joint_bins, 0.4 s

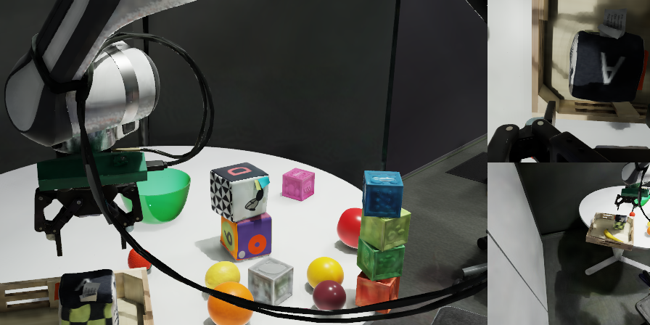R joints 7 38 -15 -103 14 141 29, 654 -80 122, 2 -1 -100, 70 71 1, 88. Camera 56 496 568, 47 -81 -36, -86 -51 0

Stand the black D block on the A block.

113 120 127 127 126 122 103 255
